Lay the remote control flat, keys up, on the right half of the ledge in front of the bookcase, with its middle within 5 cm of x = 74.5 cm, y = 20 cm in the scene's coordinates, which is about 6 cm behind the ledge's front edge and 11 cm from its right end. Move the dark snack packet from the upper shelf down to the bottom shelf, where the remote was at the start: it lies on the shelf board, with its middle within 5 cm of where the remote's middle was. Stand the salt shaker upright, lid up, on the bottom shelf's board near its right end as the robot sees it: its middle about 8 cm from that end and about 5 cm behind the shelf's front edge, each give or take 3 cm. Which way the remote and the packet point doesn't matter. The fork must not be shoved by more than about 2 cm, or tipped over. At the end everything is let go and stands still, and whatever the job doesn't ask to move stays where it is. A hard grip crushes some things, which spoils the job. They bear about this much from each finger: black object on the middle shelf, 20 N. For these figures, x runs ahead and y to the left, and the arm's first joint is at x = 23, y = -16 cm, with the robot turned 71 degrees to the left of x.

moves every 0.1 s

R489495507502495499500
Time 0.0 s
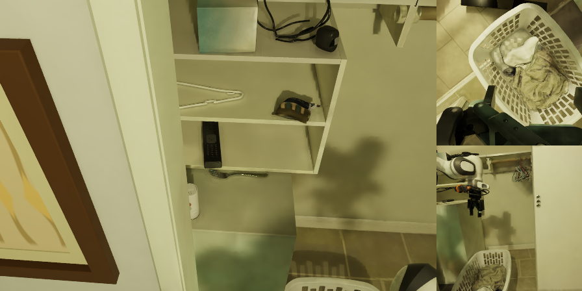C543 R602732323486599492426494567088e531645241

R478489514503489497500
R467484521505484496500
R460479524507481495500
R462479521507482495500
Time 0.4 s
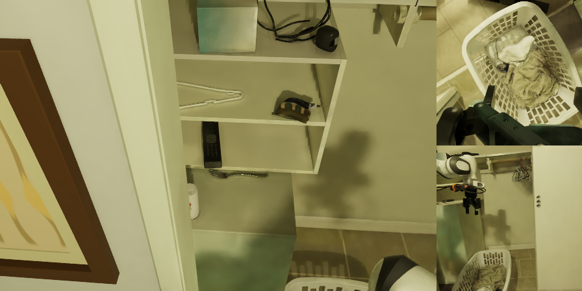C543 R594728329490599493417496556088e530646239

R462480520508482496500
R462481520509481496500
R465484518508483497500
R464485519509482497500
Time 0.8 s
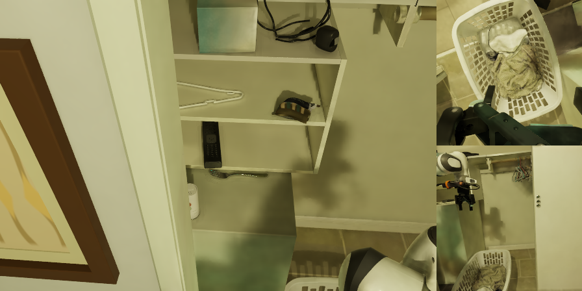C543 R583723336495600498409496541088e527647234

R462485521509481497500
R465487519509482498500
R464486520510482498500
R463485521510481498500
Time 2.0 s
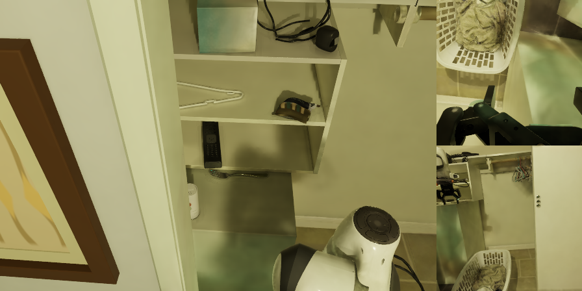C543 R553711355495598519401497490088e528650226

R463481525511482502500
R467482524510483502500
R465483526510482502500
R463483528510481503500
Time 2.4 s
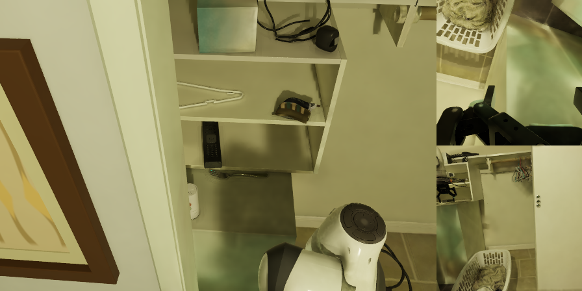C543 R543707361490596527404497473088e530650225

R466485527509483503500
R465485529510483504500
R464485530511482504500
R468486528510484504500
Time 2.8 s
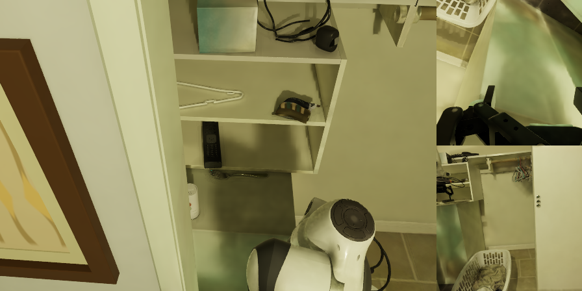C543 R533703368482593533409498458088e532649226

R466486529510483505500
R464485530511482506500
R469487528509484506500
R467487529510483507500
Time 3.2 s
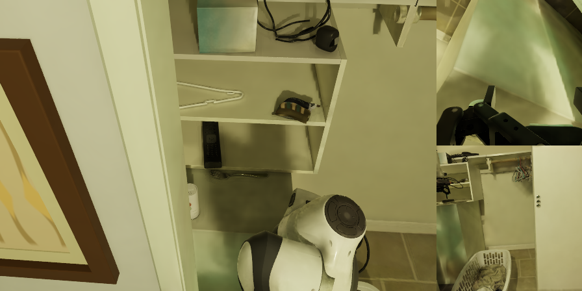C543 R524701374474589538416498446088e535648229

R466487532511482509500
R471489528510484508500
R469490530511484509500
R467490532512483510500
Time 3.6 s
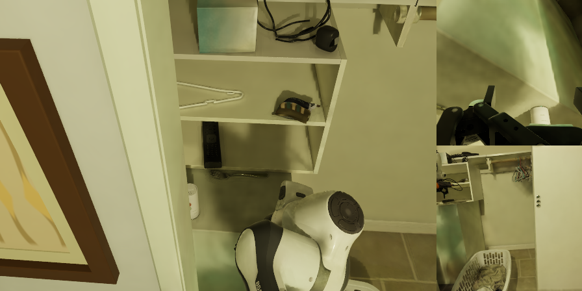C543 R513698381460582541427498432088e538646235

R472491528510486508500
R470491530510485509500
R468490532511485511500
R472490528510487510500
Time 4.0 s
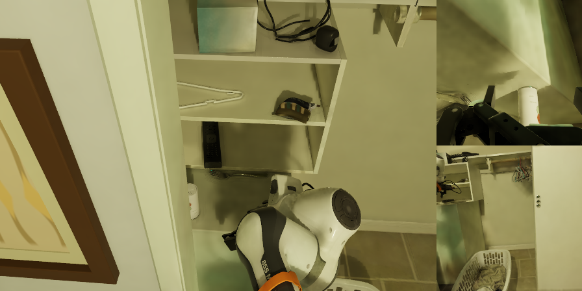C543 R504697388447574541437498422088e541645241

R474491529509487509500
R476491527508488508500
R476490526508488508500
R479491523507490508500
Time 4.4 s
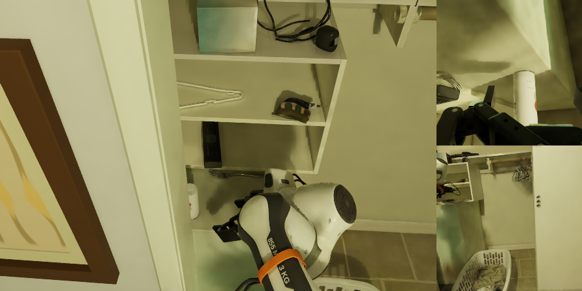C543 R497696394437567540446499416088e542644248

R486493517505492506500
R488493514504493505500
R489492512504493504500
R489492511504494505500
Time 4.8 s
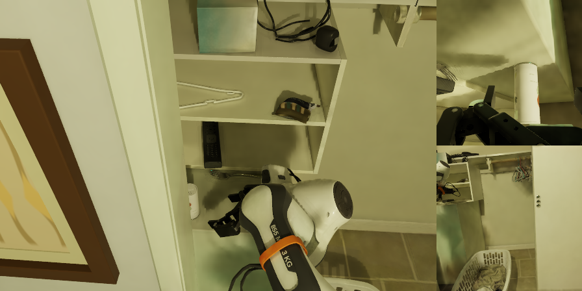C543 R495696397433563538450499413088e542644253

R489492510503494505500
R489493510503494505500
R490493510503494504500
R490493510503494504500
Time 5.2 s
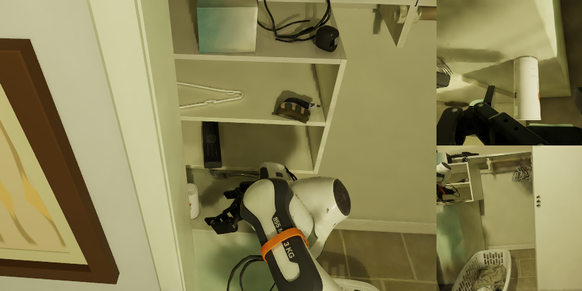C543 R492695399429560537454499411088e542644256

R493494508503495503500
R495494506502496503500
R497494505502497502500
R498494503502498502500
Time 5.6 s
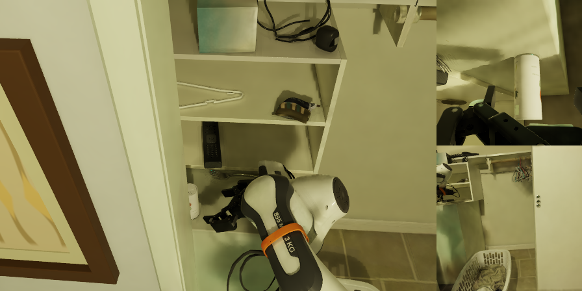C543 R491695400428559536455499411088e542644258

R498494503502498502500
R498494503502498502500
R498495502
R499497502
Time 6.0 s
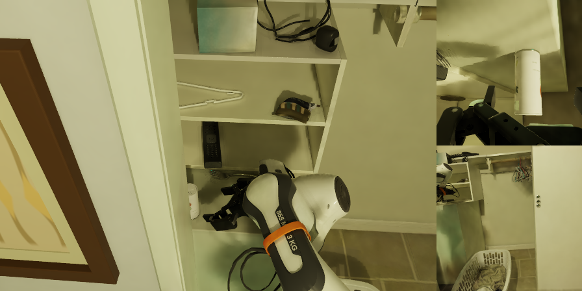C543 R490694400426557536456500410088e542644258

hold
hold
hold
hold
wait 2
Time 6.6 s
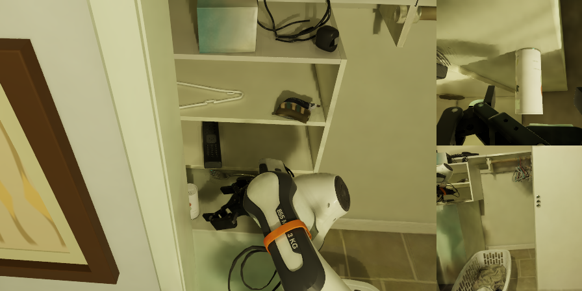C543 R490693401426557535457500410088e542644259

R493504503500500500482
R485508506500501500482
R476513510500502499485
R472516514500503499495
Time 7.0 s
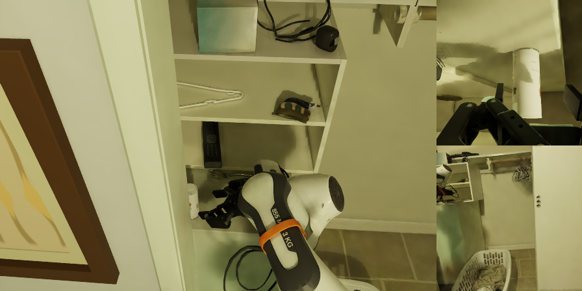C543 R486695401425557535457500409070e542644260

R478513514500503499500
R480511514500503499500
R484509513500504499500
R485507513500504499500
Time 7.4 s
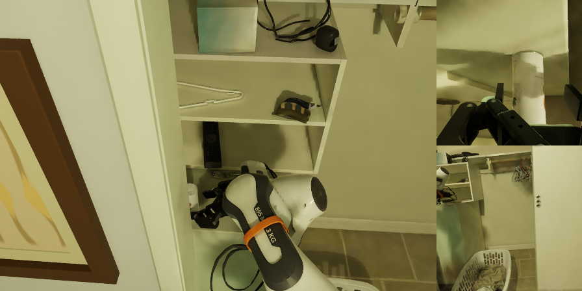C543 R480699404426558535457500410070e541645264

R486506511500504500500
R490504509500504500500
R492503508500504500500
R493503508500504500500
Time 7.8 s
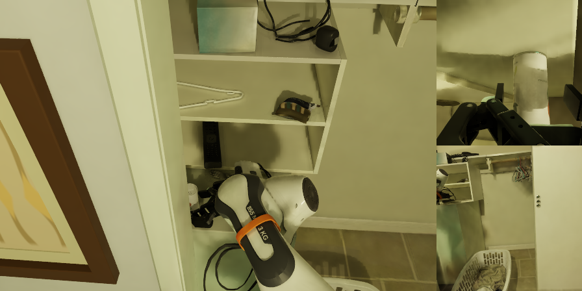C543 R477701406426557535457500410070e540645266

R492503507500504500500
R491504508500504500500
R490504508500504499500
R493503507500504499500
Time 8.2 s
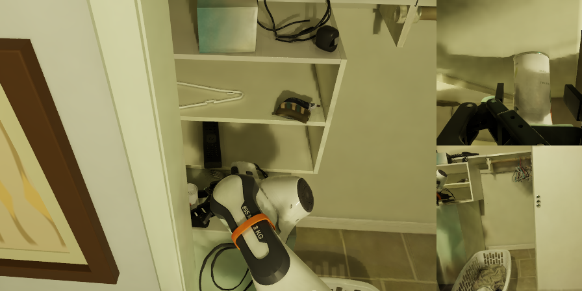C543 R475702407426557536456500410070e539645267

R495501506500503500500
R498500504499503500500
R499499504499503500500
R499499503500503500460
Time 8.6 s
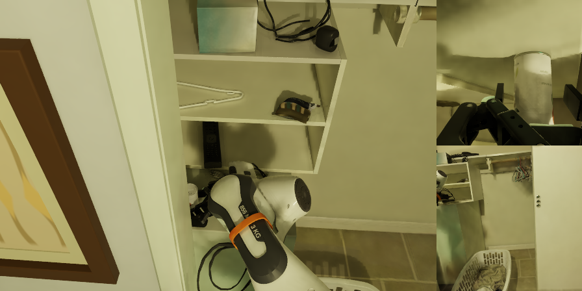C543 R474702407426557536456500410069e539645268

R499499503499503500460
R500500503499503500460
R500500502499503500460
R501501501500502499460
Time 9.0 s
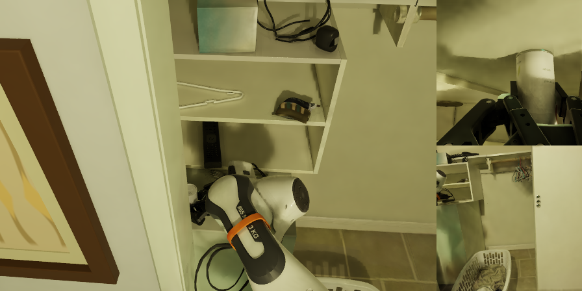C543 R474702408427557538454500411042e539645268

R501501500500501499460
R502501499500500499460
R502501499500500499460
R503501499
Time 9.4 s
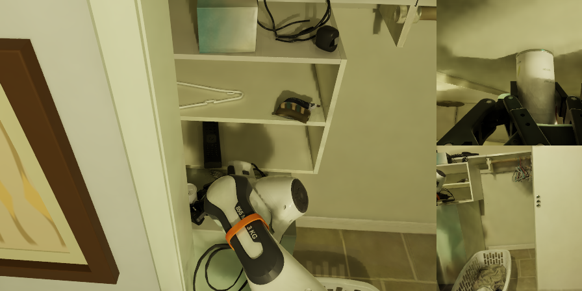C543 R473702408427557538453500412042e539645268

R503501499
R502501499
R502501499
R501501498
R501501498
R501501498
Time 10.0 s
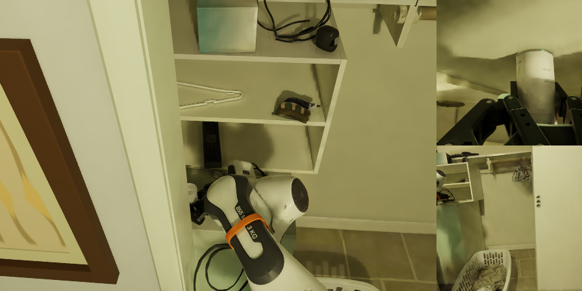C543 R474702408428557538453500412042e539645268

R501501498
R501501498
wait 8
R502488499
R502476499
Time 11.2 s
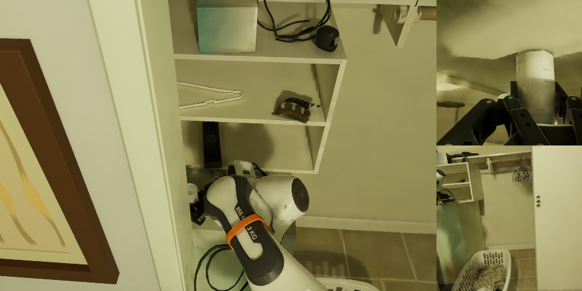C543 R475702408428558538453500412042e539645267

R516472500500508501490
R528468501500514502490
R524474501501513502490
R531483500501516501490
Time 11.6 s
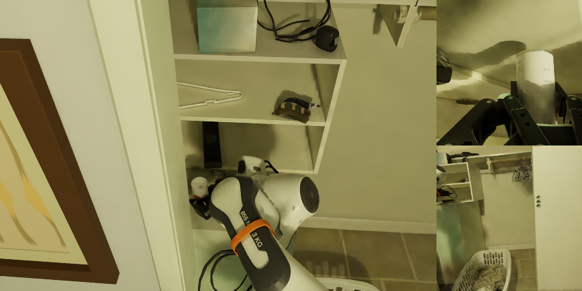C543 R482696409433559546444500417042e540644263

R535490500501519501490
R530493501501516501490
R534494500501518501490
R537493500501520501490
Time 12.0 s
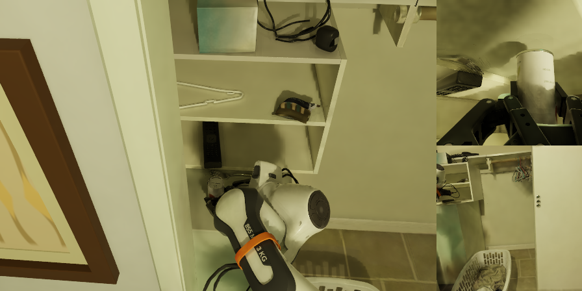C543 R493696409442559557430500429042e541644257

R531492500501517501490
R534492500501518501490
R537491501501520501490
R531492501501517501490
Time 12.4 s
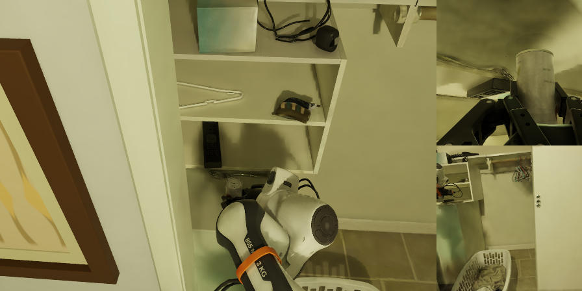C543 R503696410453559566419500441042e541644253

R533492503501518501490
R537492506501520501490
R531492507502517501490
R533492511502518501490
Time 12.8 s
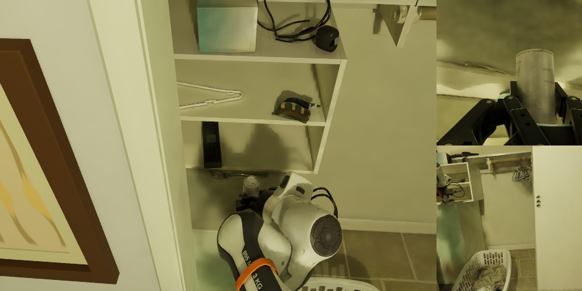C543 R516696411468559574409501459042e539644250

R535492515502520502490
R529492514501517502490
R529492521501517502490
R530493527501518502490
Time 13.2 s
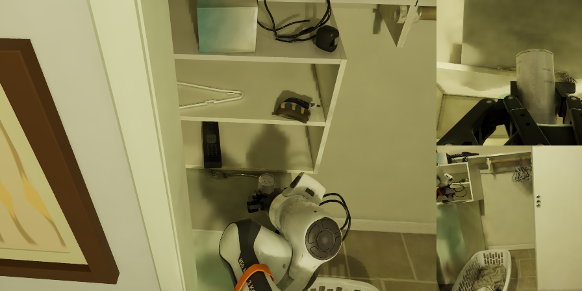C543 R526695413481559578403501476042e537644250

R522493525502514502490
R520493532502513502490
R520492539502513502490
R519489546503513503490
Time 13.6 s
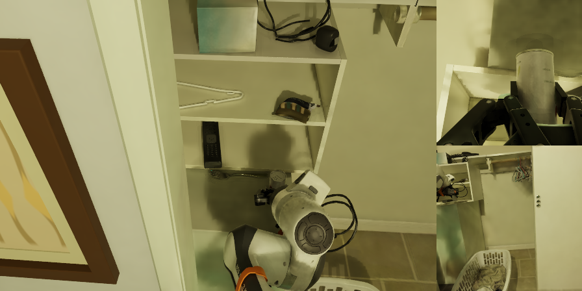C543 R533697418494560580401503490042e535644255

R518489551503512503490
R514488552503510504490
R511487552503508505490
R508485551503507505490
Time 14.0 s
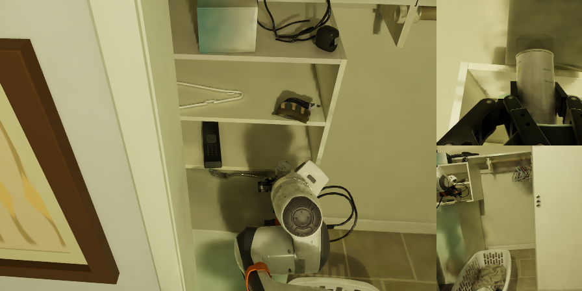C543 R538698427503560580400505500042e536645263

R507484549503506505490
R508484550503506505490
R510485552502507505490
R512485556502508505490
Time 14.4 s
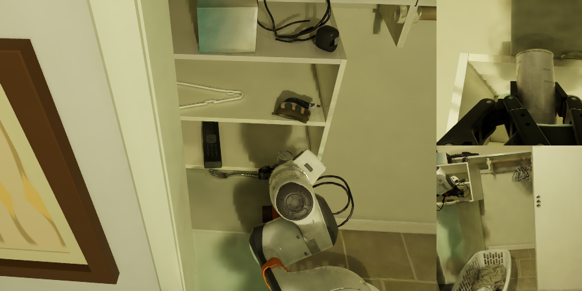C543 R540697436508559581400505506042e543646273

R512486557502508505490
R511487555502507505490
R508489545502505505490
R507492540501504504490
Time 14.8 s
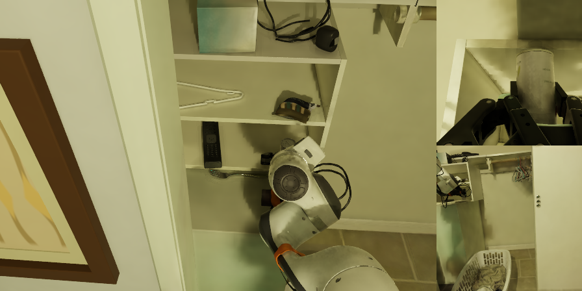C543 R543696448512558580401503513042e550650284

R507495535501504503490
R507496532501504502490
R506496528501504502490
R505497524501503502490
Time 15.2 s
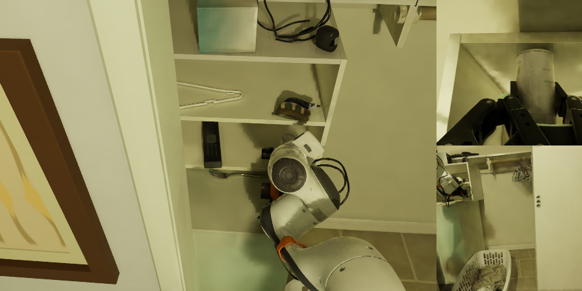C543 R544698453513558580401502515042e553653289

R504499521501502502490
R504500519501502502490
R505501518
R505501517
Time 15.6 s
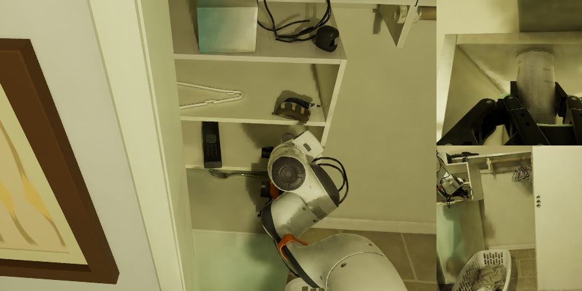C543 R544699455513558580401502515042e554654291

R504500516
R504500514
R503500513
R503500512
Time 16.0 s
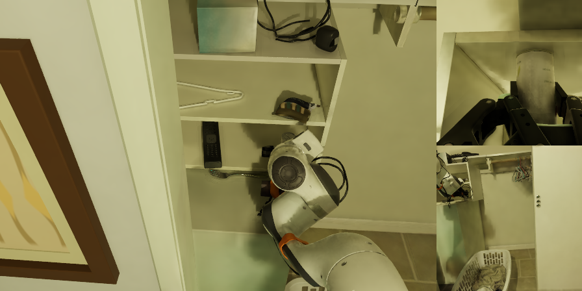C543 R545699456513558580401502515042e554655292

R503500512
R503500512
R503500511
R502500508
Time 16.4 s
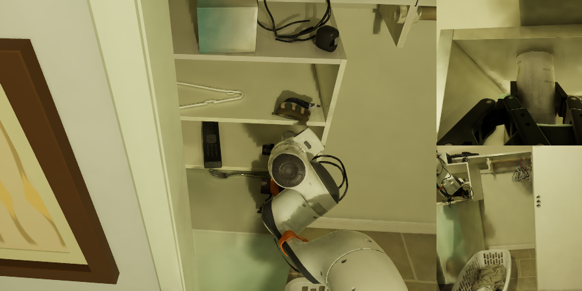C543 R545699458514558580401501516042e554656293

R501501505
hold
hold
R500500498
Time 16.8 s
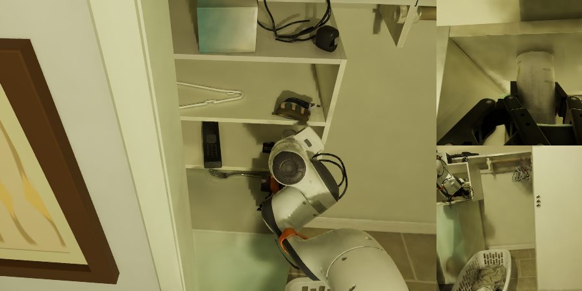C543 R546699460514558580401500517042e555657295

R500500497
R500500497
R500500497
R500500497
R500500497
R500500497
R500500497
R500500497500500500523
R500500497500500500523
R500500497500500500523
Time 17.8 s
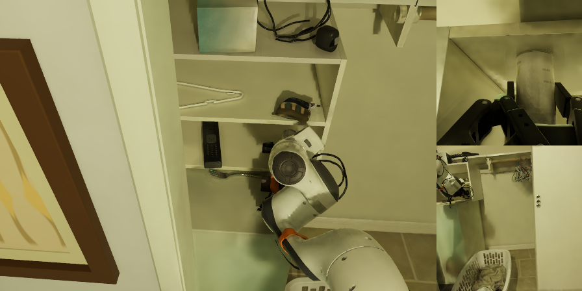C543 R545699460514558580401500517053e555657295

R500500497500500500516
R500499498500500500506
R500498498
R501498498
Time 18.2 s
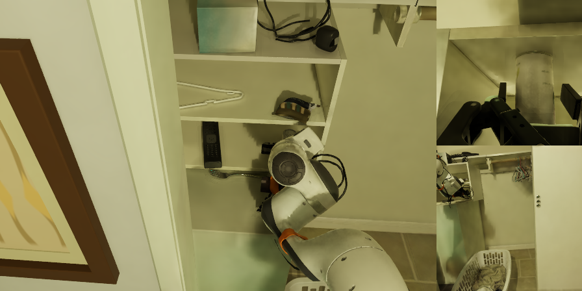C543 R545699459514558580401500517064e554657295

R501498499
hold
hold
hold
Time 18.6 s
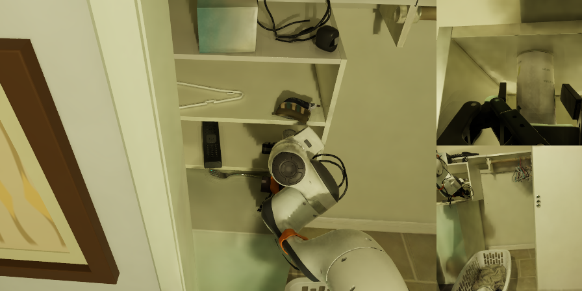C543 R546699459514558580401500517064e554656294

hold
R497498487
R495494475
R488491463
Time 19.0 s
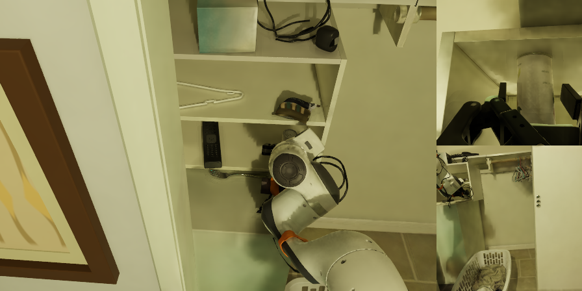C543 R545699457514558580401499517064e554655293

R482488455500498499500
R483490462
R474495473498496498524
R465499486497493498524
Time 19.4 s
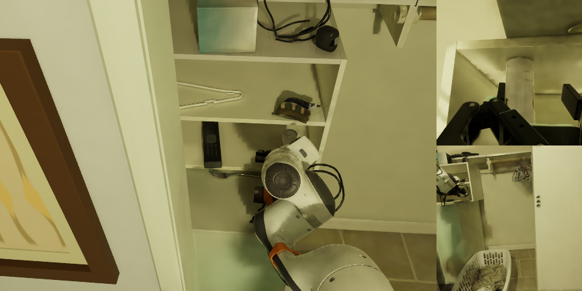C543 R539696447513559580401499516071e548650283

R457502496497491499522
R452502502496491499511
R451502506496491499500
R448501509496491499500
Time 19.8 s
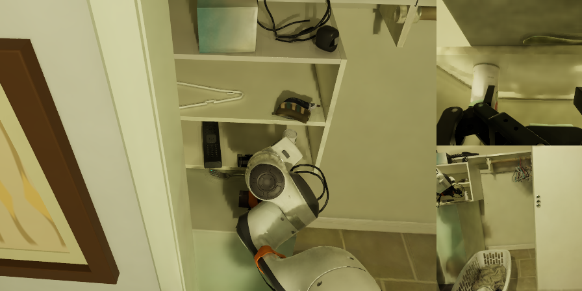C543 R526697445507561579400500509088e546650282

R461499512497493500500
R461497514497492500500
R459495515498492500500
R452494516497491500500
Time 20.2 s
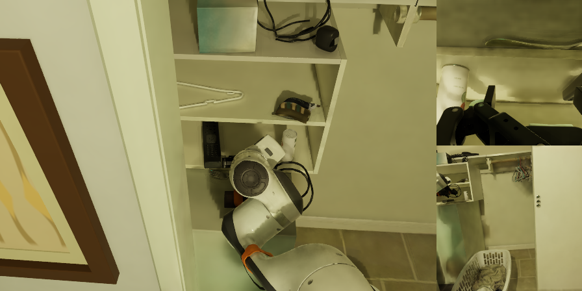C543 R515697445503563578400500503088e545650284

R461495515498493500500
R461494514498493500500
R465493513499493500500
R465493513499493500500
